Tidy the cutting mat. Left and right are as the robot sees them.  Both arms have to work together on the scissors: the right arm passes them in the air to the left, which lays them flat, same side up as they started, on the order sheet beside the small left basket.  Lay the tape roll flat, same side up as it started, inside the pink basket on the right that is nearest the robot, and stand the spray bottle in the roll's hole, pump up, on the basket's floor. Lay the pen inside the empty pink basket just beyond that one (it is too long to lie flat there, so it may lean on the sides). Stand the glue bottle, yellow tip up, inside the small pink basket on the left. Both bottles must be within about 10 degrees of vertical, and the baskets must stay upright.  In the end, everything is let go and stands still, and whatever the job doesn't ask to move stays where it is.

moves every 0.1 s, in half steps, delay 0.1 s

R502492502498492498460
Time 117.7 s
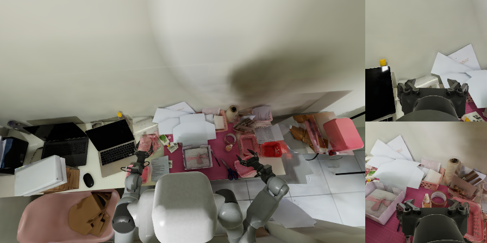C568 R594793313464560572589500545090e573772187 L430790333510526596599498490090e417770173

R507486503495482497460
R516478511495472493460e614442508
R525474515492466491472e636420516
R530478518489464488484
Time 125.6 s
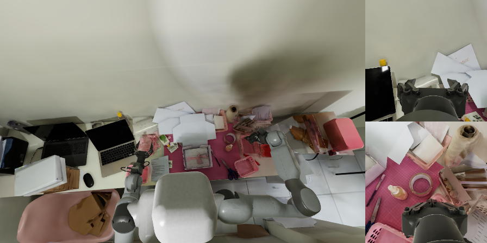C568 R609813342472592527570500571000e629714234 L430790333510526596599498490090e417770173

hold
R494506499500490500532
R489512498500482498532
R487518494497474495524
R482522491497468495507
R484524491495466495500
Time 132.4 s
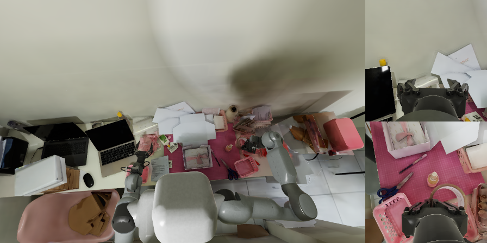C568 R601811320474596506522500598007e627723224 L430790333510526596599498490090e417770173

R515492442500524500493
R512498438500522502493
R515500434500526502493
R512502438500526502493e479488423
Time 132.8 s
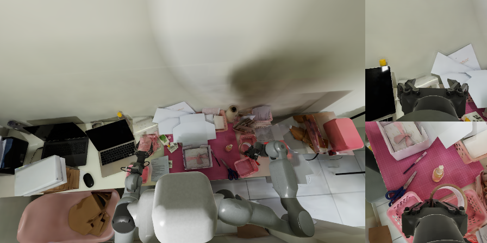C568 R604810307475596510539500592007e622727209 L430790333510526596599498490090e417770173

R508510437500524500493e479472427
R512522426498524498493
R510524427498524500493
R506532438498524500493e469484435
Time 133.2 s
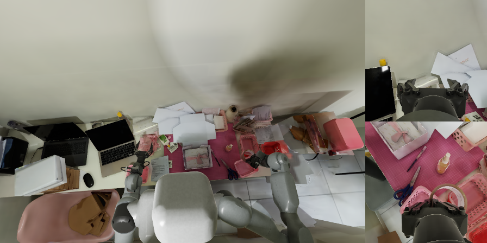C568 R605813297477596514552500585007e617726195 L430790333510526596599498490090e417770173

R503544444500526500493e470482443
R502548438498524500493
R498558458496516503493
R497568482498510500493
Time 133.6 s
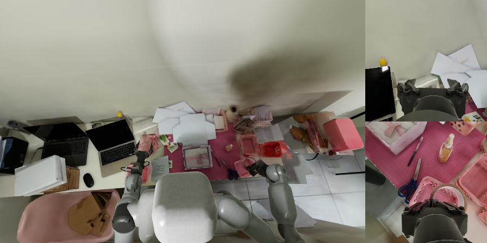C568 R606821287479596518566500575007e611725185 L430790333510526596599498490090e417770173

R499544496
R496542499
R500554502
R498548498
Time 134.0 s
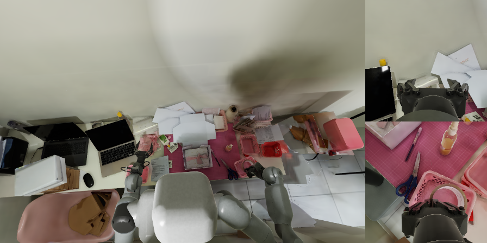C568 R606834285480596518568500573007e610728185 L430790333510526596599498490090e417770173

R498532502
R501518506
R501510504
R501502504502500500519
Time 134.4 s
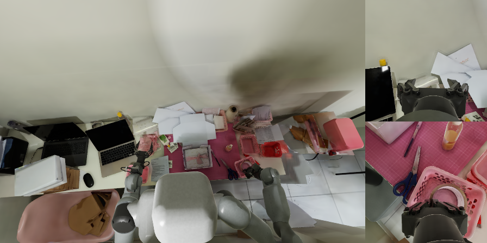C568 R606839285480596518569501573007e610730186 L430790333510526596599498490090e417770173

R501500504500500500519
R501498504500500500515
R501498504500500500505
R500476502
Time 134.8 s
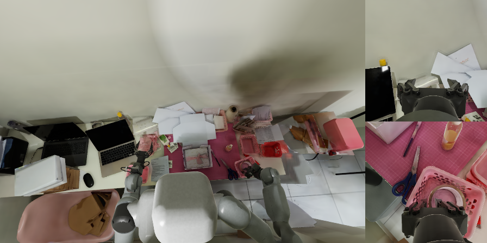C568 R606839285480596518569501573025e610730186 L430790333510526596599498490090e417770173

R500454502
R502432502
R502420498
R502450500
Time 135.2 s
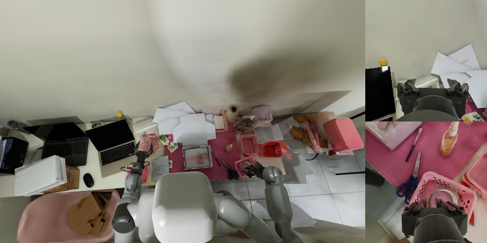C568 R606826285479596518568501573025e610728185 L430790333510526596599498490090e417770173

R504486499
R501500496
hold
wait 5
R488490523505502505538
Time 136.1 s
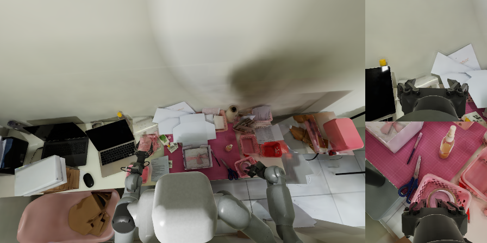C568 R606824285480596518568501573025e610727184 L430790333510526596599498490090e417770173

R477480547512502510538
R474474564515502513526
R475474568515502513508
R475474568515502513500
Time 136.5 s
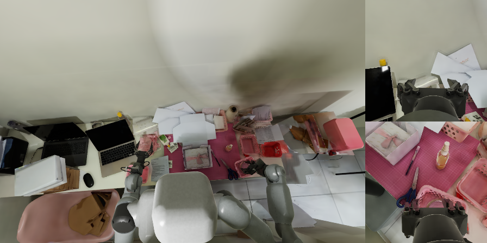C568 R601820295472592526570501571062e610731186 L430790333510526596599498490090e417770173

R473472569515502513500
R475472568515502513500
R476476564514502511500
R484484544511500506500
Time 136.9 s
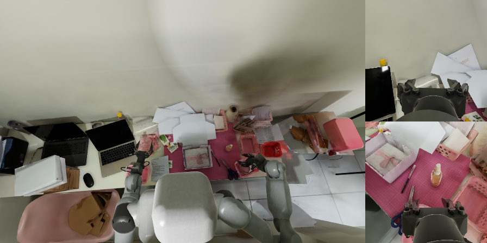C568 R596815307464587535571501570062e611735190 L430790333510526596599498490090e417770173

R487486535509500506500
R487486535507500507500e509500516
R490488533507500505500e511496516
R491490524505500503500
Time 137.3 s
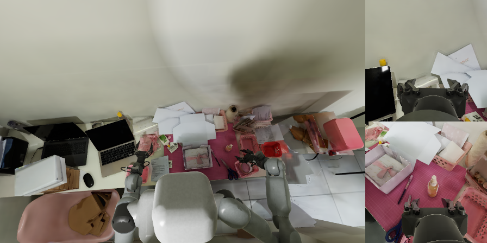C568 R593812314460583540572501570062e611737192 L430790333510526596599498490090e417770173

R491494518503500504500
R493494518505500503500
R497494517
R497494515
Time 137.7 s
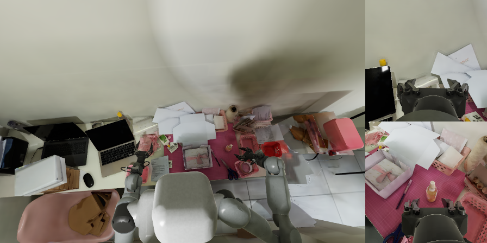C568 R591811317458581542572501570062e612738194 L430790333510526596599498490090e417770173

R496494513502500502500
R496494513503500504500e509488506
R496496513e509486506
R499502504
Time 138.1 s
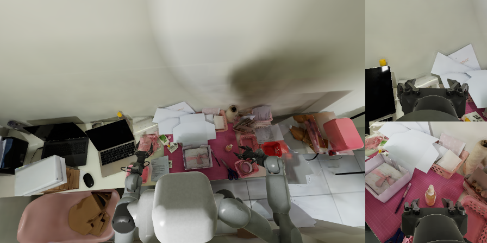C568 R590809319457579544572501569062e613738195 L430790333510526596599498490090e417770173

hold
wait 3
R494522511502500500500
R487544519
R480556524
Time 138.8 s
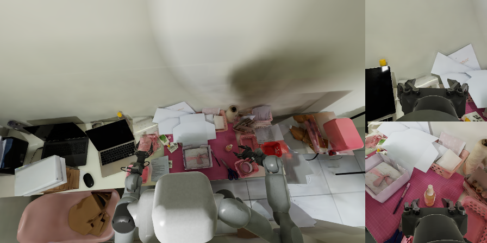C568 R589814321457579544572500569062e614738197 L430790333510526596599498490090e417770173

R479560529
R485538519
R483534518
R480544524
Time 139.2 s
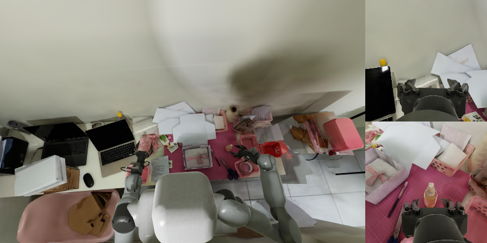C568 R586824325457579544572500569062e615741202 L430790333510526596599498490090e417770173

R482540520
R487526517
R494510511502500500467
R497502505502500500467
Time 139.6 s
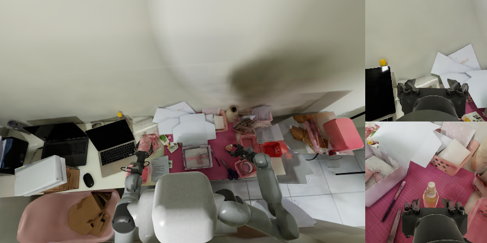C568 R583831328457579544572501569053e615743205 L430790333510526596599498490090e417770173

R499498504502500500478
R499498504502500502491
R498498502500500502491
R500498502500500500491e505494503
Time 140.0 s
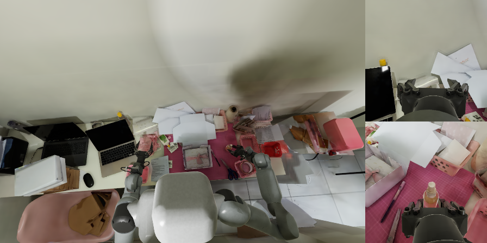C568 R583831328457579544572500569039e615743206 L430790333510526596599498490090e417770173

R498484502
R500474500
R500456500
R500444500
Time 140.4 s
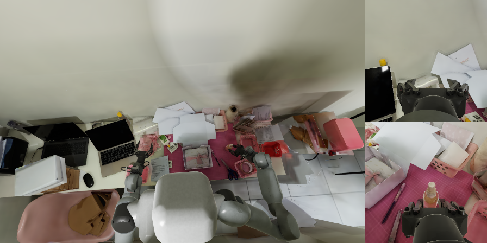C568 R583827328457579544572500569039e615742205 L430790333510526596599498490090e417770173

R500430502
R500422502
R500452502
R500484500
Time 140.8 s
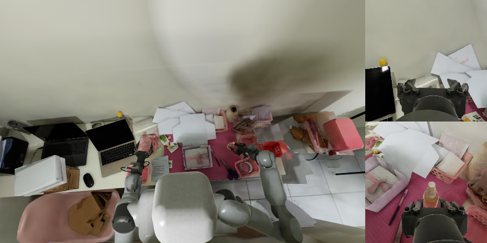C568 R583814329457579544572500569039e616739203 L430790333510526596599498490090e417770173

Re504488499
Re504490501
hold
hold
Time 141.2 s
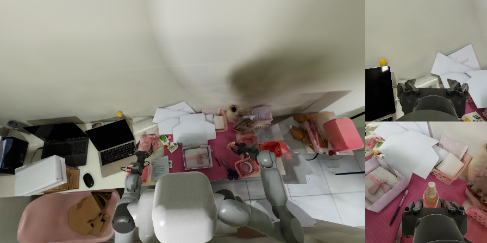C568 R583813328457579544572500569039e617738203 L430790333510526596599498490090e417770173

hold
R515488485
R532478467
R546480454
R549484448
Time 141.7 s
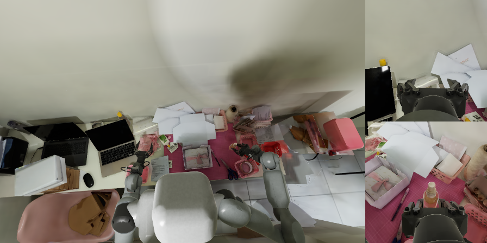C568 R587810324457579544571500570039e616736199 L430790333510526596599498490090e417770173

R549486448
R550492445
R554496442e481480457
R552498443e482480461
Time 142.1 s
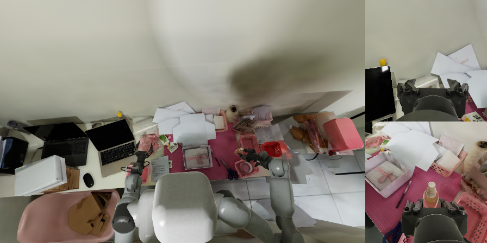C568 R596806314457579544571500570039e612734191 L430790333510526596599498490090e417770173

R550504441
R550510441
R550514441
R546524444
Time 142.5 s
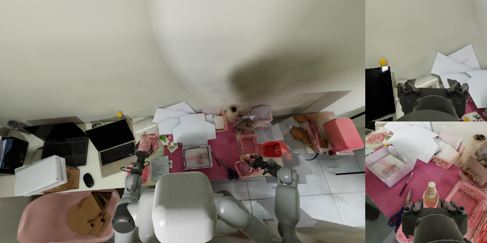C568 R605807303457579544571500570039e608731184 L430790333510526596599498490090e417770173

R544534444
R539536448
R525550462e501488494
R514564477e507494505
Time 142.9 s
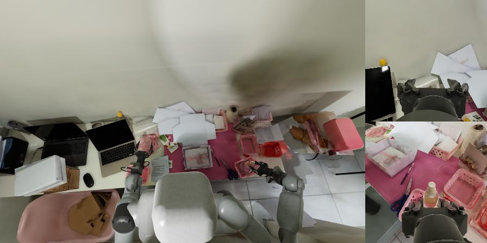C568 R614814293458578545572499570039e606731180 L430790333510526596599498490090e417770173

R503568485
R501562496
R498544502
R500530502
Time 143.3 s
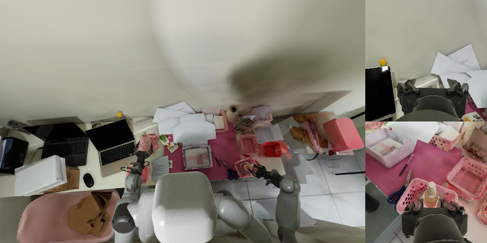C568 R614825291457579544572500569039e606731181 L430790333510526596599498490090e417770173

R500518502
R500512502
R501504504500500500523
R501500504500500500523
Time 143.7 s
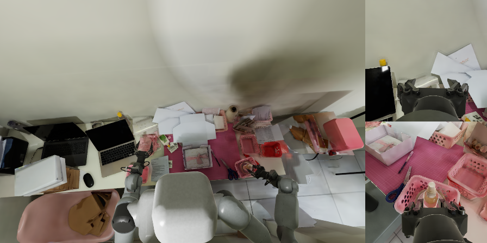C568 R614829291457579544572500569041e606733182 L430790333510526596599498490090e417770173

R500500502500500500517
R502500500500500500505
R509486492
R517474484
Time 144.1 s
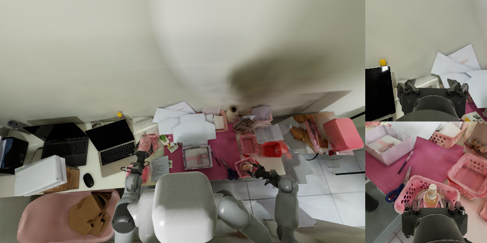C568 R614828291457579544572500570061e607732182 L430790333510526596599498490090e417770173

R524460477
R527454470
R520442478
R511436486
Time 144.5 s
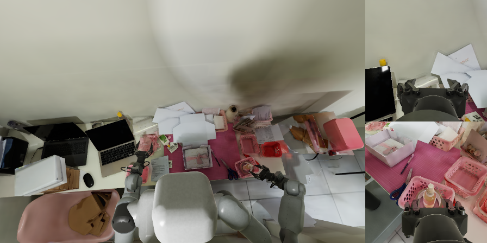C568 R619818287457579544572500570061e606728180 L430790333510526596599498490090e417770173

R505460493
R503488495e501484496
R499500494e504488499
R499502496
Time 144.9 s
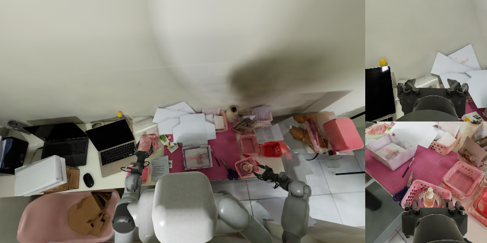C568 R619813286457579544572500569061e605726178 L430790333510526596599498490090e417770173

hold
hold
hold
R481494516496504499461
R464486534491506498461
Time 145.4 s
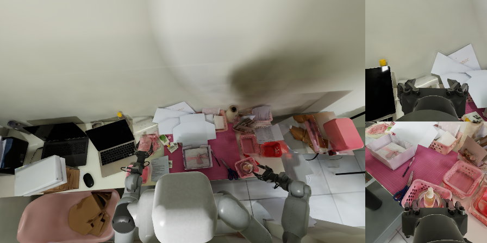C568 R619813287458580544574501568050e606725178 L430790333510526596599498490090e417770173

R445484543491504496472
R441488544489504496491
R439490541489504496500
R436498539491504496500
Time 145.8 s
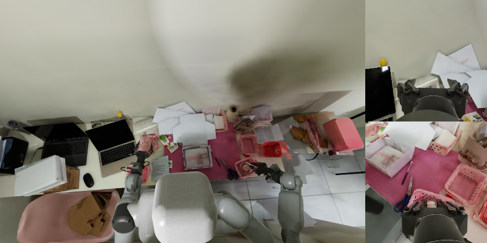C568 R610811294462584539577504564023e608724180 L430790333510526596599498490090e417770173

R432504536491504496500
R431506534489504498500
R431510532489504498500
R431518530489506496500e531492543
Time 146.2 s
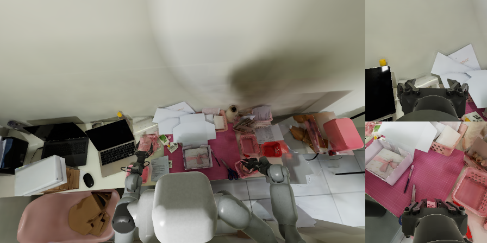C568 R597812301467588534580507559023e612723186 L430790333510526596599498490090e417770173

R430518526491504496500e546454558
R430526516489502496500
R431536503485504495500
R434540497483502495500e552414618
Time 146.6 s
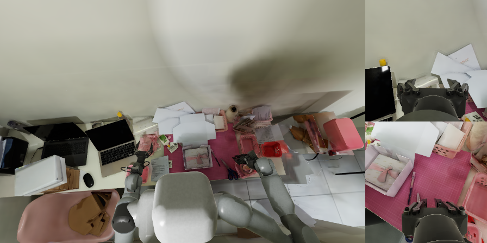C568 R584816307471591531585509553023e621715198 L430790333510526596599498490090e417770173

R434542495483500495500
R438546494485502495500
R440540496487502496500
R458526496489500498500
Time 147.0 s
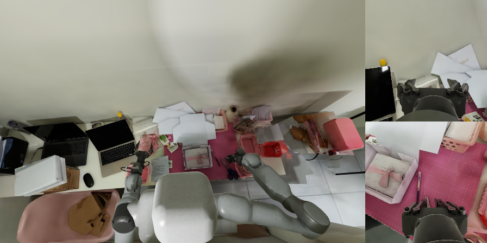C568 R573824308476594523587511548023e628706219 L430790333510526596599498490090e417770173

R469522496491500498500e506492562
R475522497493502497500
R475522495493500497500
R479518496
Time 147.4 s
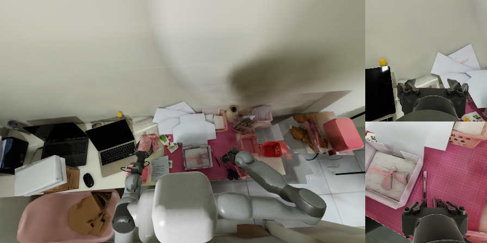C568 R566829307478596518588512545023e629705232 L430790333510526596599498490090e417770173

R483514497496500499500
R489512496
R492510500498502498500
R493510497
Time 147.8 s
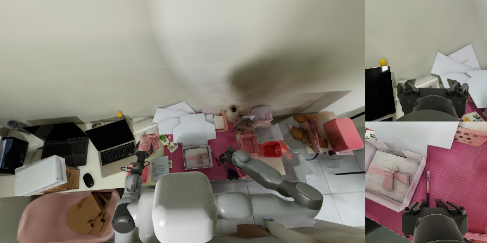C568 R563832307479596516589513544023e629705237 L430790333510526596599498490090e417770173

R491508498
R491508498498500500500
R492508500496502499500
R498506500
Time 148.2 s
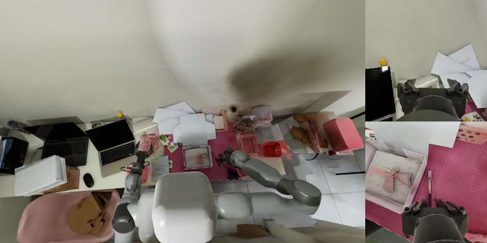C568 R561833307479597515590513543023e629706240 L430790333510526596599498490090e417770173

hold
hold
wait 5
R496516503
R491534508
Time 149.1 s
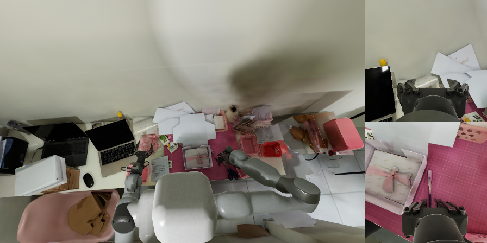C568 R561834307479597515590513543023e629706243 L430790333510526596599498490090e417770173

R487542509
R487542509
R489534508
R493526505
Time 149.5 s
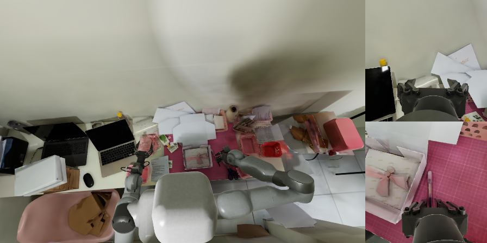C568 R559841309479597515590513542023e628707251 L430790333510526596599498490090e417770173

R495512503500498500477
R498504500500498500477
R500502498500500500488
R500500500500500500495
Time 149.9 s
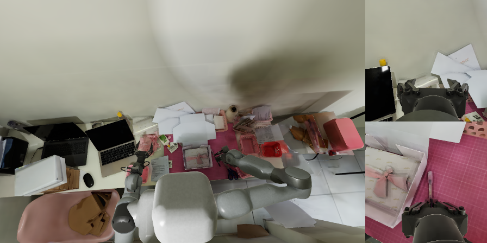C568 R558844310479597514589513543006e627708255 L430790333510526596599498490090e417770173

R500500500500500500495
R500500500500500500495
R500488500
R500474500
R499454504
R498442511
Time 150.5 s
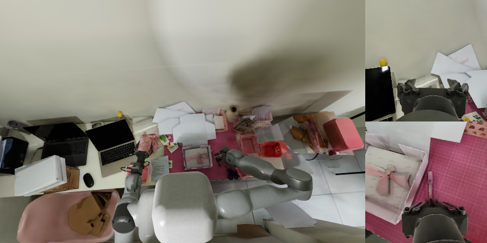C568 R558840308480597513589513544006e628707251 L430790333510526596599498490090e417770173

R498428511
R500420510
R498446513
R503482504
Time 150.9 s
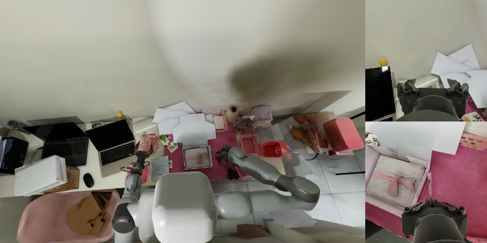C568 R558828310479597515589512544001e629706243 L430790333510526596599498490090e417770173

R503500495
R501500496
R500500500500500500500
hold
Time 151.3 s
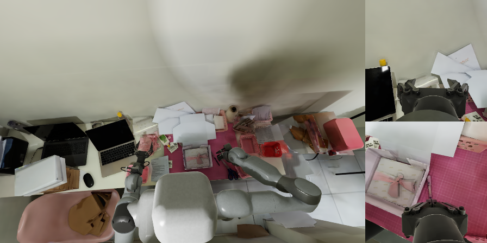C568 R558827310479597516589512543000e629705242 L430790333510526596599498490090e417770173

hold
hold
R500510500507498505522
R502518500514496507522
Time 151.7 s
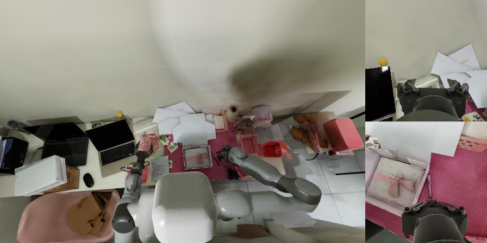C568 R557827311477595519588513545004e629705241 L430790333510526596599498490090e417770173

R510520488507500503517
R508516488505500503505
R501514496507498505500
R507516493507500503500
